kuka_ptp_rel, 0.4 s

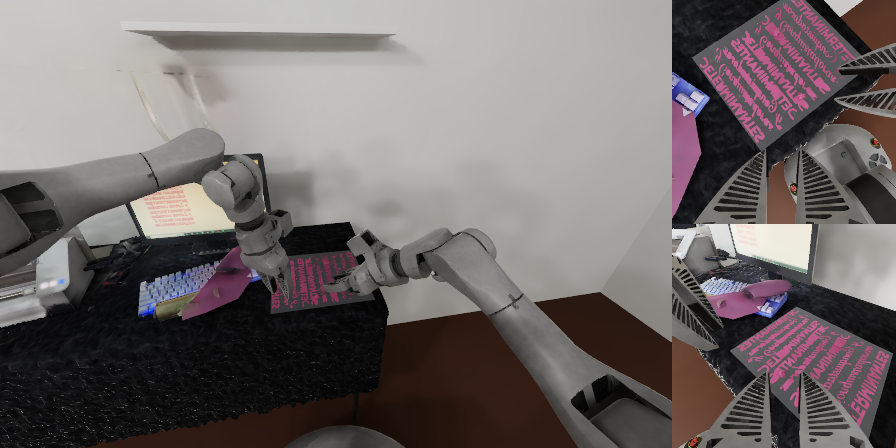R joints -50 -23 -26 -113 9 -66 34, 445 35 92, 47 61 -65, 79 -61 0, 39. L joints -7 50 78 -93 -135 72 55, 397 168 108, 20 -11 -98, -46 -89 0, 38. Base. Camera -118 24 608, 86 0 -51, 0 -100 0

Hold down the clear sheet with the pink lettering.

R: GRIP(39.6)
L: GRIP(40.2)
SET_base({forward 16.0, left -11.8, turn_left -0.58})
